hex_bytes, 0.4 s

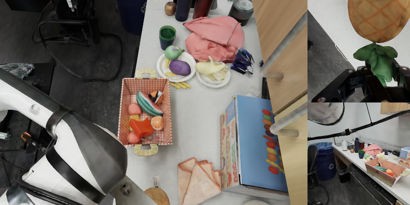R -42 551 -73, 10 99 -4, 77 -10 -63, 35. Camera 749, 2 89 46, 100 -2 0

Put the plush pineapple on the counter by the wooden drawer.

6F386BA038288558FBFE8
